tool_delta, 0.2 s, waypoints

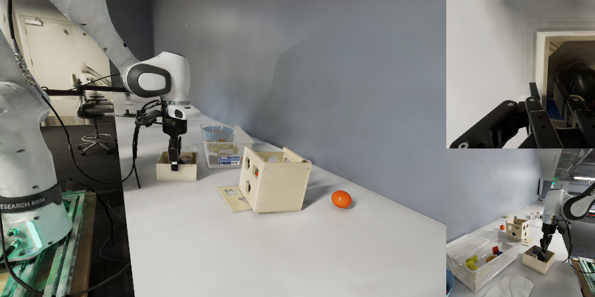R -145 288 676, 0 100 1, -8 -1 100, 23. Camera 344, 2 31 95, 100 -5 0

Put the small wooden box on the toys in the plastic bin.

R499496506501500500498
